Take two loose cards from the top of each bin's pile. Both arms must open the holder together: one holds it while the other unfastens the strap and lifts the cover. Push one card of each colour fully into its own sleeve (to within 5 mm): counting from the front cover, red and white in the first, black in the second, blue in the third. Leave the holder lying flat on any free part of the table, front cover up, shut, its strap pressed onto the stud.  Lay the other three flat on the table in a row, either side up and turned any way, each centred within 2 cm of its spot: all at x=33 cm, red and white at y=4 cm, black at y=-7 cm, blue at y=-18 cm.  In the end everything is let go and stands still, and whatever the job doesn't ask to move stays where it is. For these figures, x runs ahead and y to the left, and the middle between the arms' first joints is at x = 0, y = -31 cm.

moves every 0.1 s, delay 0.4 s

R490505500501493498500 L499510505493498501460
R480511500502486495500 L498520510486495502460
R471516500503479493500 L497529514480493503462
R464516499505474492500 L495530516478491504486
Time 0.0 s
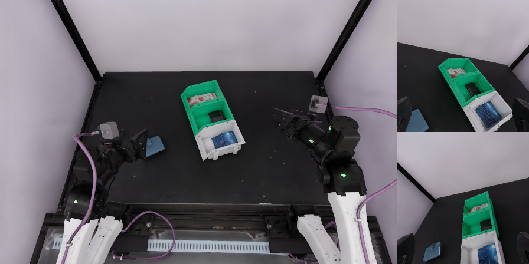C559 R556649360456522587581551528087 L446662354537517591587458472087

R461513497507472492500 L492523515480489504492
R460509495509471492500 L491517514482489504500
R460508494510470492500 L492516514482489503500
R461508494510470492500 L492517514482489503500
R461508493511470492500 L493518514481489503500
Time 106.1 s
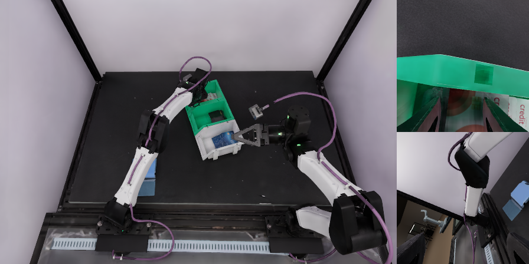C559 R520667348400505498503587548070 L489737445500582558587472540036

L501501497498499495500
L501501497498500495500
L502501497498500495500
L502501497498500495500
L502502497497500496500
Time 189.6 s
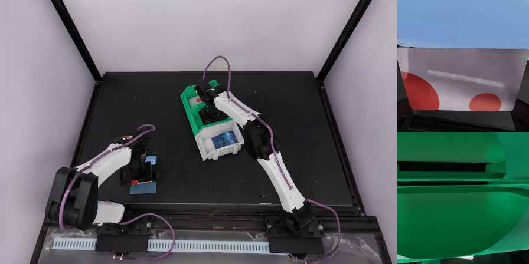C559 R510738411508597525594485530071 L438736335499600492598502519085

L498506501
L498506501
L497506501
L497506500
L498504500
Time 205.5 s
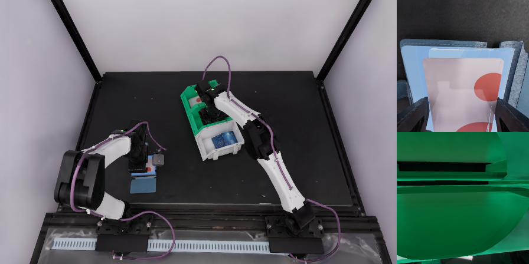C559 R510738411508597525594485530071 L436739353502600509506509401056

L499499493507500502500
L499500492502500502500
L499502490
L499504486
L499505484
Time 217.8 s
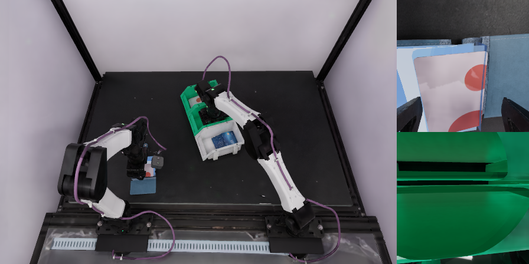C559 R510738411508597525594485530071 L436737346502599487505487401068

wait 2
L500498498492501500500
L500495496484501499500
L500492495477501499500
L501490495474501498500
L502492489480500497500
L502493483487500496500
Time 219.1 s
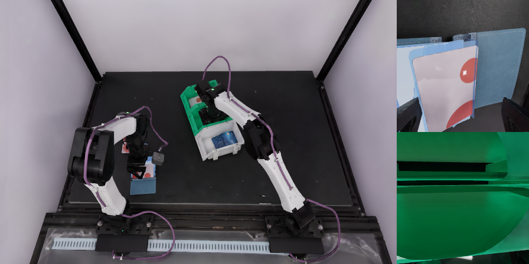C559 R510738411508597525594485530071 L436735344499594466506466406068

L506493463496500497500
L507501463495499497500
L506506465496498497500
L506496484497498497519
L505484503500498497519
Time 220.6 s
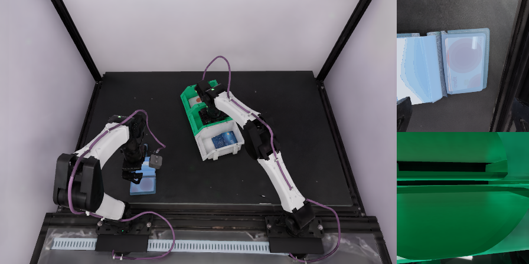C559 R510738411508597525594485530071 L437722340502598478505478403086

L498493505
L498493505
L498493505
L499495503
L499498501
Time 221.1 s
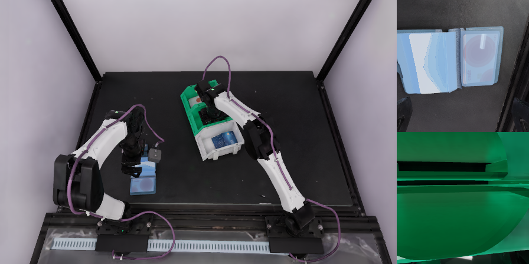C559 R510738411508597525594485530071 L436719344501599483506483402086

hold
hold
hold
R500500500500501500486
R500500500500501500486
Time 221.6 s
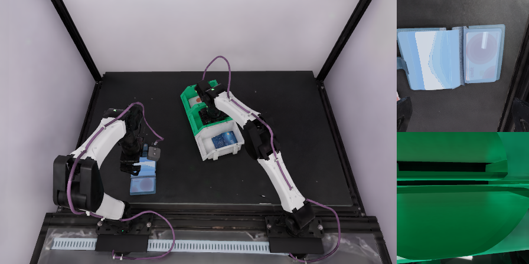C559 R510738411508597525594485530071 L436717345501599484505484401086

R499500499500500500490
R498500499
R498501499
R498501499
R498501499
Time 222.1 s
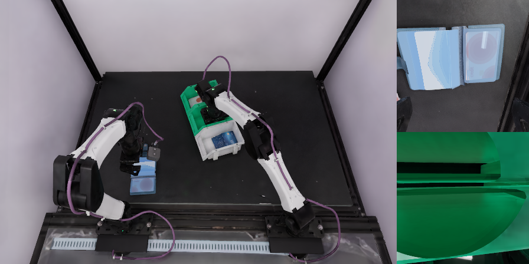C559 R511738411509596525594483530058 L436717345501599484505484401086

R498500499
R498501499
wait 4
R499500499499500501495
R499501499499500501495
R499500499499500501495
R498501499499500501495
R498501499499500501495
R498500499499500501495
R497496499499500501509
R497492499
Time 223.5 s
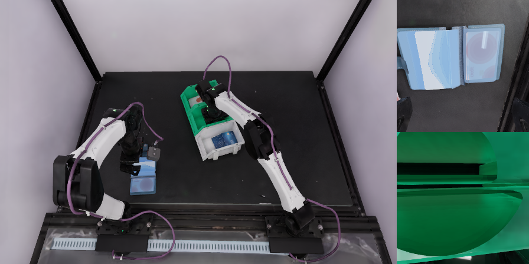C559 R512737412509596525594483529053 L436717345502599484505484401086

R497484498
R498477500
R499469503
R500465504503501498500
R502475502502501497500
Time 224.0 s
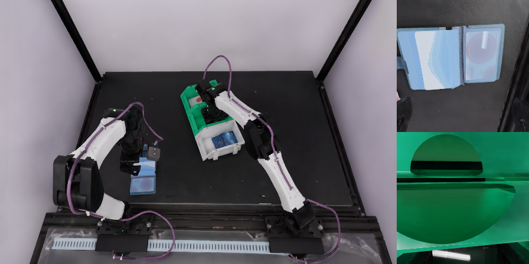C559 R511737411508597523594485530053 L436717345502599484505484401086

R504486500502501496500
R504494500502501496500
R503497501502501496500
R503497502502501496500
R502497502503501496500
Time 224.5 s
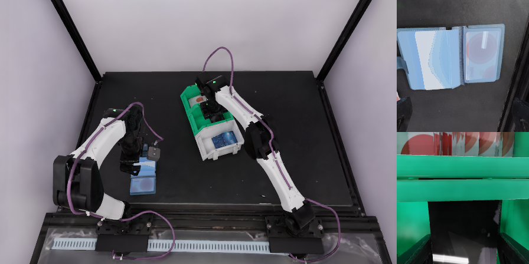C559 R509728411505597523595488530053 L436717345502599484505484401086

R502497503503500497500
R502496504503500498500
R503496504503501498500
R503496504
R502497503
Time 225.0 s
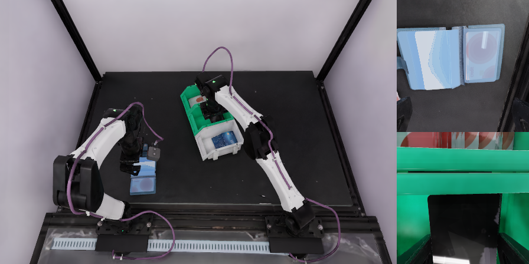C559 R509728410506597522594487530053 L436717345502599484505484401086

R500497502
R499497502
R499497501
R499497501
R499498501
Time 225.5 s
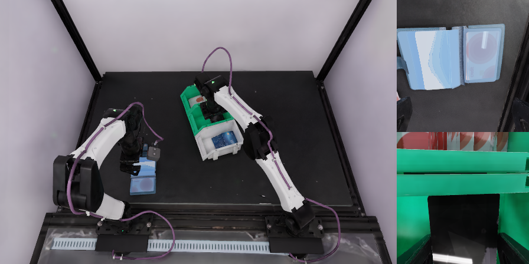C559 R510727411509597524594484530053 L436717345502599484505484401086

R499498501
R499498501
R499498500
hold
hold
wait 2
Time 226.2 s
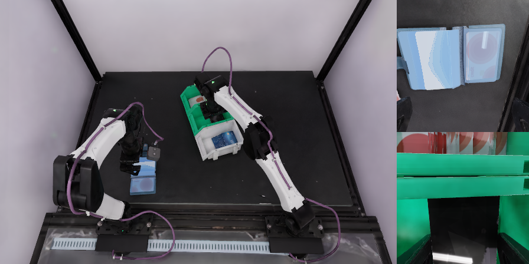C559 R510727411509597524594484529053 L436717345502599484505484401086

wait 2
R501491496 L508496501498493496500
R503484493 L516492501496487492500
R501473495502499501500 L524488502494482488500
R498461499506499503500 L529485502491479485500
R494454500509498506500 L531485500489478484500
R491452499511497509500 L532485497487477483500
R492456489512493512500 L533483496486477482500
R492462483513489516500 L533481496485477481500
R493469477514486518500 L534480496485478480500
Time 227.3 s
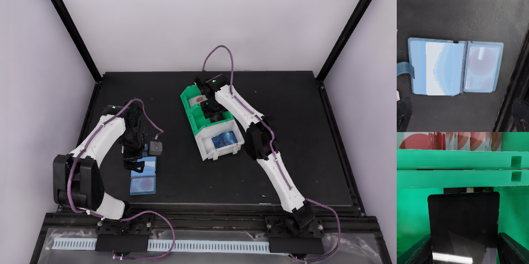C559 R510723410508596525594484529053 L441714347512598484517483403086

R489470479516484519500 L534479496484478479500
R484470484518482521500 L534478496484479479500
R480471487518482522500 L534476497484480478500
R479471487518481523500 L534475497483480478500
R479470487518481523500 L534474497483481478500
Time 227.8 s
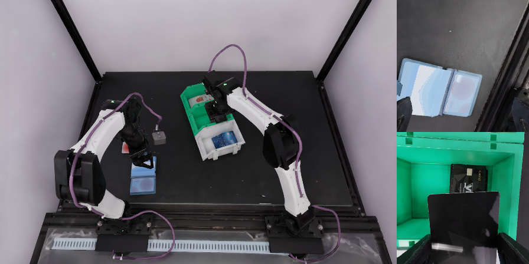C559 R513711400496594534594492534053 L450709347533592480536468412086

R480468485519481524500 L534473497482481478500
R481466485519481524500 L534472497482481477500
R481466484519481524500 L533471497481482477500
R481464484520480524500 L533470496481482477500
R483465483520481523500 L532470494481483476500
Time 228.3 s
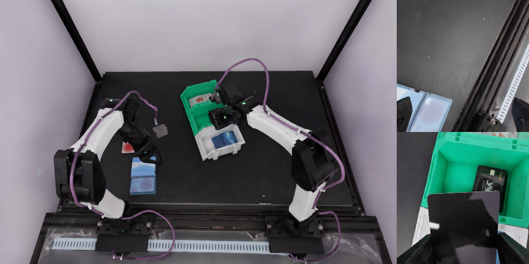C559 R511704389470584546587505549053 L460703346555580477545448427086

R485465483519481523500 L532470492480483476500
R485463482520481523500 L532469490481485476500
R486462481520481523500 L532468491481485476500
R487462478520481523500 L532467492481486475500
R487462477520480523500 L532467492481487475500
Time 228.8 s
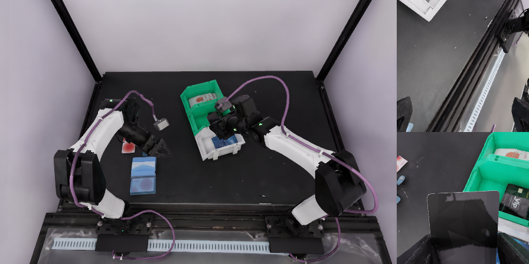C559 R508696378442565550574516565053 L469695346574563478546428448086

R488461476520480523500 L532466492481488475500
R489461475520481523500 L531465492481488475500
R490461473520481523500 L530464492480489475500
R491460471520481524500 L529462493480490475500
R493459470520481524500 L529460494479492475500
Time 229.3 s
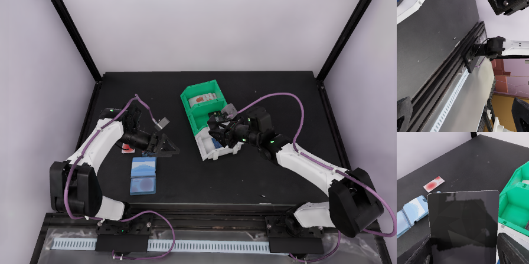C559 R506687368421539547557520580053 L477687343589542483537411473086

R494459470520482524500 L529459493478493474500
R496459469520482523500 L530456488477493474500
R496460468520482523500 L531451483477492473500
R497472477515486517500 L534454483482493476500
R498483485510491511500 L537458487487494480500
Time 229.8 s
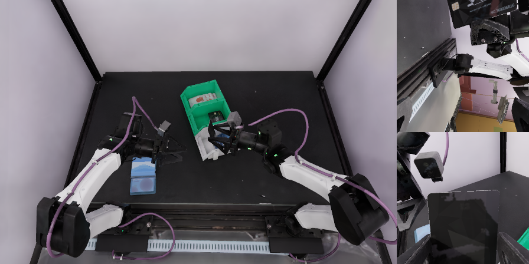C559 R504679358407511535536516592053 L485680340597522494522402496086

R500490492507495506500 L535463494492495484500
R499495495504496503500 L529471503496495488500
R499500498502497501500 L521482509499494493500
R498504499 L514487509501495495500
R498505501 L513487505503497495500
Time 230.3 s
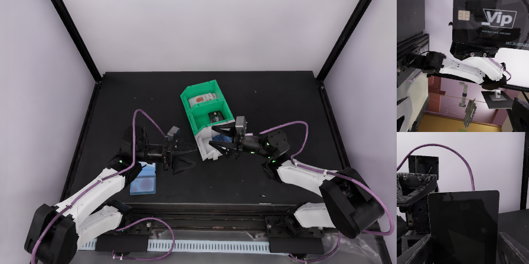C559 R503668350403486522521507598053 L496673334600505495505402517086

R499505502 L512485504504498495500
R500503501 L514485503505499496500
L514485502505499496500
L514483502506499495500
L514484502506499496500
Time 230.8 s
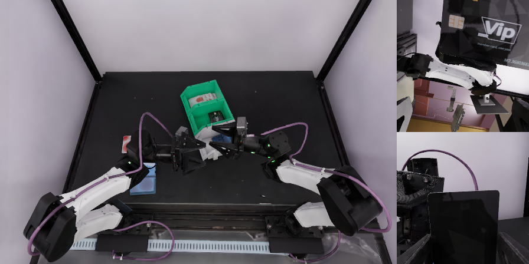C559 R503667349403483518518504598053 L502671335600500499501403523086

L511484503506499496500
L508483503506500495500
L506484502506500495500
L506486501506500496500
L505485501506500496500
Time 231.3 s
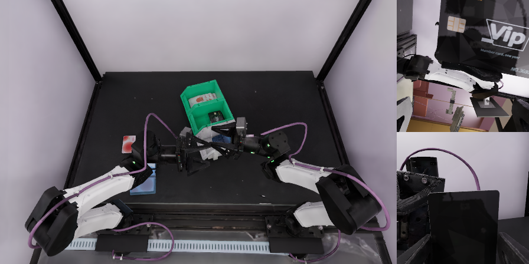C559 R503667349403483518517504598053 L505671335600501499501403524086

L505485501506500496500
L504486500505500496500
L503491500504500497500
L501495500503500498500
hold
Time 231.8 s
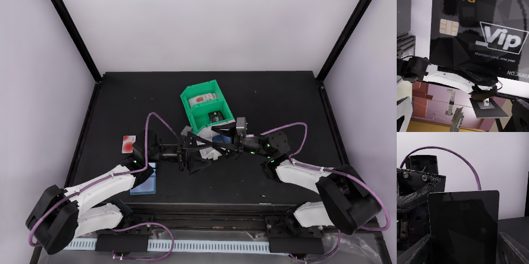C559 R503668349403483518517504598053 L506670336600500500500403523086

hold
hold
hold
hold
L500500504499499502500
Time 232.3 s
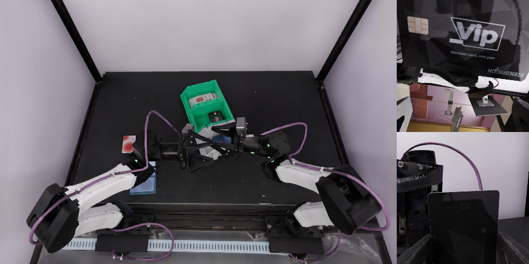C559 R503668349403483518517504598053 L507667336600496500497402519086

L500499506498498503500
L501499509497498505500
L500503507496498506500
L500508507496498506500
L499511508495498506500
L498513507496498505500
L498512507496498504500
L497512506496498504500
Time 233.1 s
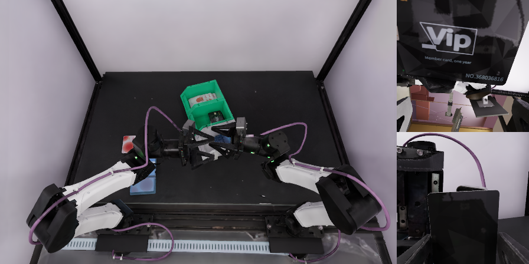C559 R503668349403483518517505598053 L508664337600497500497402517086

L497510505496498503500
L497510504497498503500
L498509504497498503500
L497509504497499503500
L498508503497499502500
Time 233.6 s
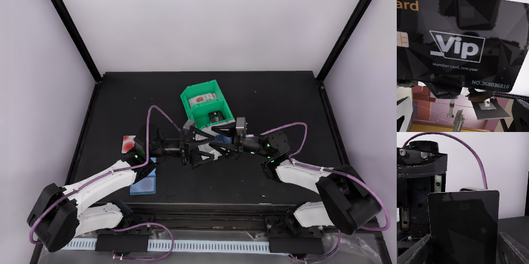C559 R503668349403483518517505598053 L508665338600500501500402518086

L498506502
L500504499
L500504499
L500504499
L500504499
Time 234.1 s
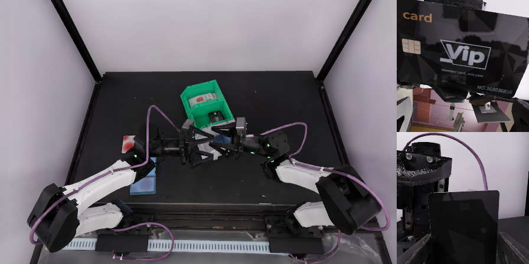C559 R503668349403483518517505598053 L508666339600501502501402520087

L500503499
L500503499
L499503499
L500503499
L500502499
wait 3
L499498502500500497500
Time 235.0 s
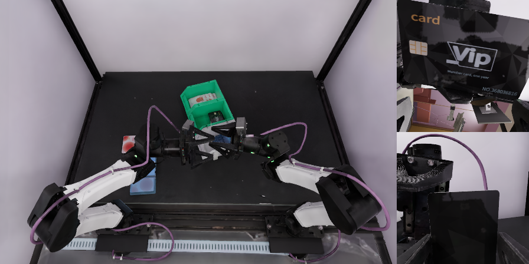C559 R503668349403483518517505598053 L508667339600502502502402521087

L499497505500500495500
L499496507500500493500
L499495507501500494500
L499496507502500495500
L499497506502499497500
R500498500 L499500505
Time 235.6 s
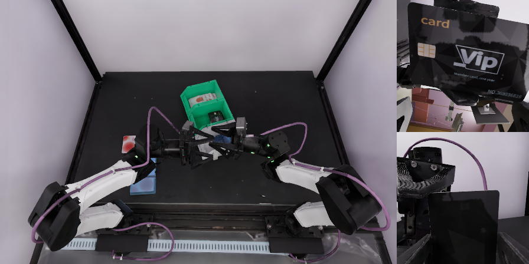C559 R503668349403483518518505598053 L508668340600501502500403522087

R500498500 L499500503
R500498499 L499500503
R500498499 L499500503
R500498499 L499500503
L499500502
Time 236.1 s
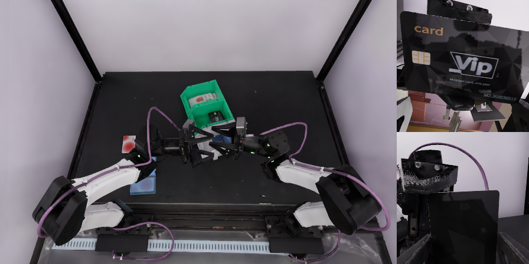C559 R503668349403484519518505598053 L508668341600497502496402521087

R500498500 L499500502
hold
hold
hold
hold
hold
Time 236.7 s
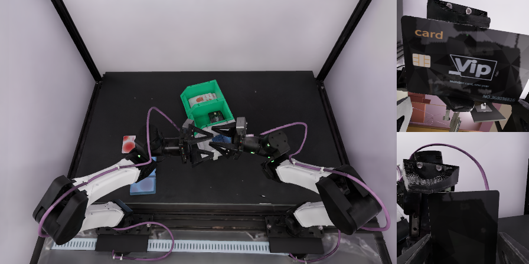C559 R503668349403484519518505598053 L507668342600496502496402521087

L500500503504500500500
L500501506507500500500
L500501506508500500500
L500500507510500500500
L500500508512499501500
L501500507511499501500
L501499505508500501500
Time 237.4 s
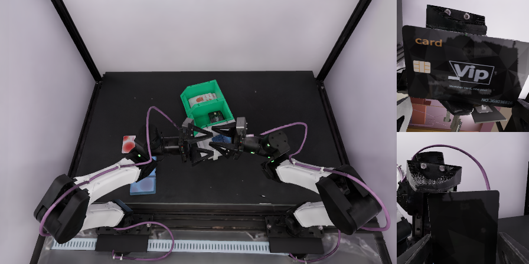C559 R503668349403484518518505598053 L507668343600496503495402519087

L502499504504500501500
L502499503
L502498503
L502498502
L502498502
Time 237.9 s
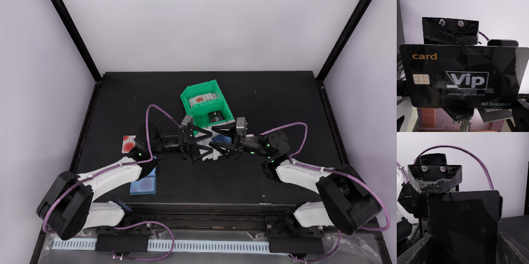C559 R503668349403484518518505598053 L507669345600495503494401509087

L501499502
hold
hold
hold
hold
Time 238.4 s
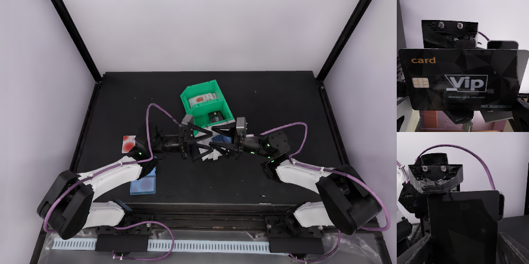C559 R503668349403484518518505598053 L507668345600495503495400507087

hold
R500499500500500500505 L500499499500500499495
L500499499501500499494
hold
hold
hold
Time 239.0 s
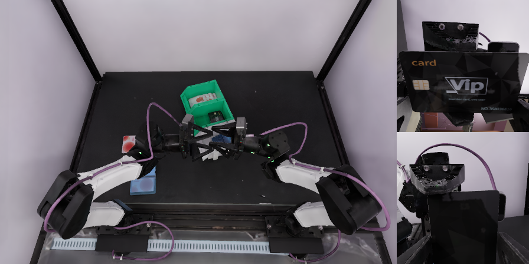C559 R503668349403484518518505598053 L507669345600496503496400507086

hold
R500499500500500500518 L500499499500500500507
R500499500500500500518
R500500500500500500513
hold
R500503501
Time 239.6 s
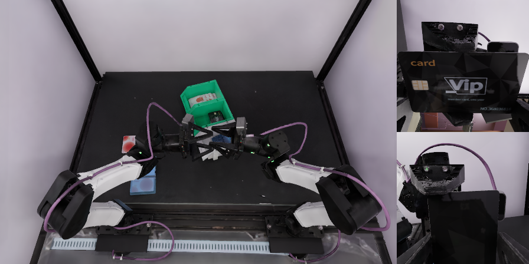C559 R503668349403484518518505598054 L507668345600496503496400507085

R500503501
R511506499 L491500499
R522508496 L483501499
R528511496498501498494 L474505498500500504500
R529516496495502496494 L469511494499501508500
R519520498490503491500 L469520490497503516500
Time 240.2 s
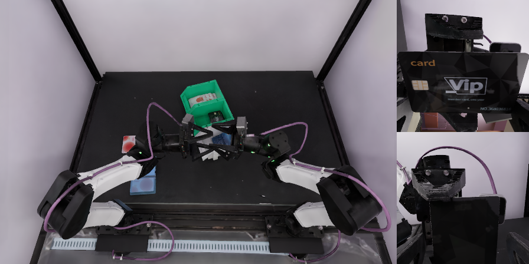C559 R503667349403483518518504598069 L507668346600496503495400507085

R512526503484506486500 L469530488495503522500
R506534508479509482500 L469537488493504527500
R504540514477512479500 L469535488493504528500
R504543521476514478500 L467536485493505528500
R504546523475516476500 L465539481491505529500
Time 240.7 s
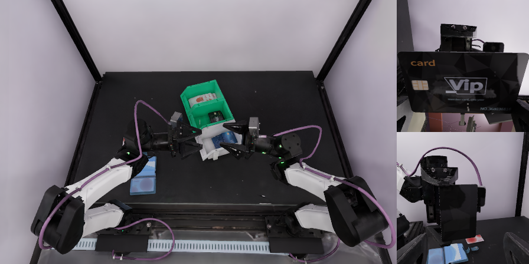C559 R512666349404484522522502598064 L497669347600502507502400505085

R506547521475516476500 L464540479491505529500
R506545517476516476500 L464540480491504529500
R507543514477515476500 L463538480492503529500
R507542513478515476500 L462534481493503529500
R508542513478515476500 L462531482493503529500
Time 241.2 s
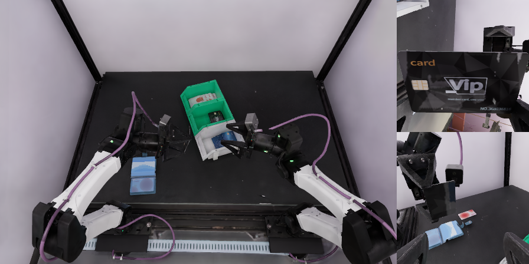C559 R514672354407508535536514592064 L486679347594533507532406509085

R508544513478515476500 L462529484494503528500
R510544511478515476500 L462529485494503528500
R510542511479515476500 L461528486494502528500
R511539510479515477500 L461527487494502529500
R511538509479515477500 L460525489494501529500
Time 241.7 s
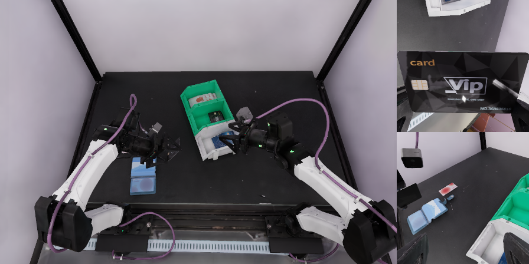C559 R515680360419537545555522581064 L474692343578563503562423515085

R512537508479515478500 L460525489494501529500
R513536507479515478500 L459524490494500529500
R513536506479516478500 L458524489494500529500
R513535506479516477500 L458525488493500529500
R513534504479516477500 L459526487492500529500
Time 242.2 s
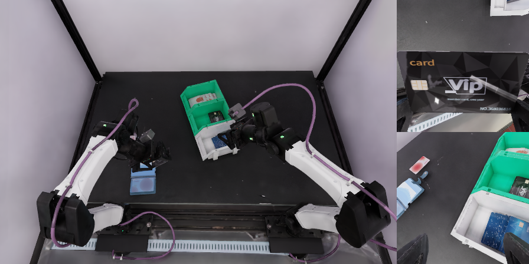C559 R516689366438563546572522566064 L461703341554584499583447516085

R514533503479516477500 L460529485491500529500
R516533502479516477500 L463534483491500527500
R516531500480515478500 L467535483491500524500
R515527496483512481500 L475528486493499518500
R515523492486509484500 L484525492496499512500
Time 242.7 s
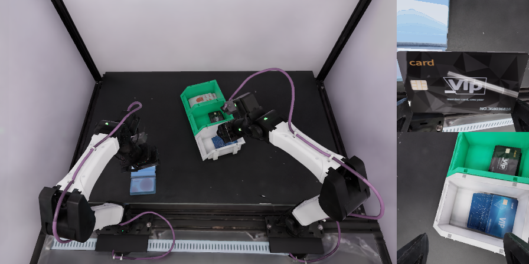C559 R517697372462583540585516550064 L447711341525597499595476518085

R514519490488507487500 L490522494498499507500
R512516491490506488500 L494523494498499505500
R509515493491506489500 L495521493497499504500
R508515493491505490500 L496517494497499503500
R508515492492504491500 L497515493497500503500
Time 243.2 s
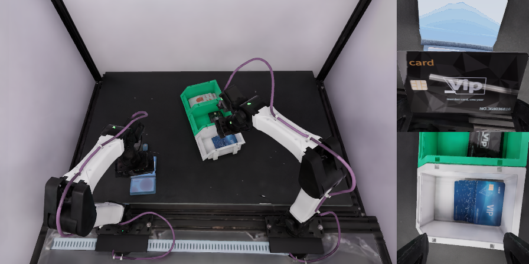C559 R519704376482594529593507536064 L438721338504600493598498518085

R508514492492504491500 L497514493497500502500
R508513492492504491500 L496514491496499502500
R507513493493504492500 L496514491496500502500
R507513492493503492500 L497511491496500502500
R507512491494502493500 L497509491496500502500
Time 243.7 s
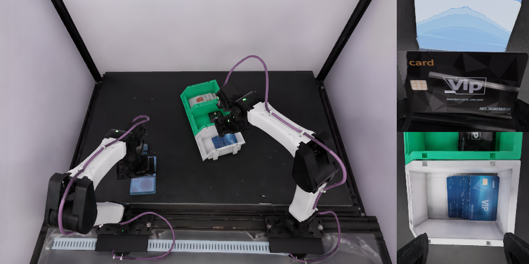C559 R520706376489596525595503531064 L437727338502600494598499519085

R507511491494501493500 L497506490496500503500
R506510491495501494500 L497505489495500503500
R506510491495501494500 L496505488495500503500
R506510492495501494500 L496505488495500503500
R505509493496501495500 L496504489495500502500
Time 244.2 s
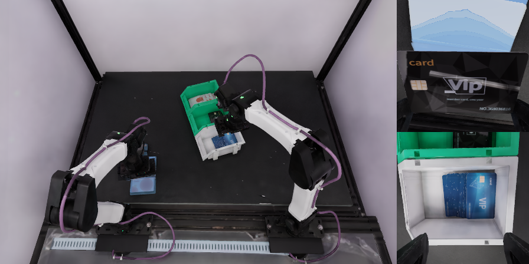C559 R521706377492597522596501529064 L438730339502600495598499519085

R504506495497501497500 L498502492496499502500
R502502497 L499501494497499501500
L499500495
L499500496
L499500497
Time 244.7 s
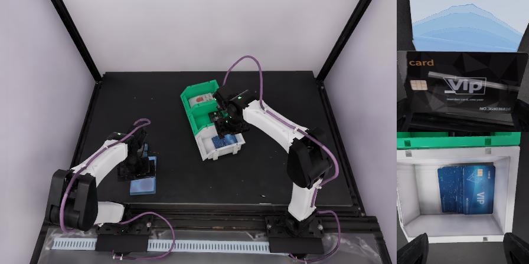C559 R522709375496598519596498528064 L437731338501600493598500519085

L500500499
hold
hold
hold
R490511504501499499523 L501501500
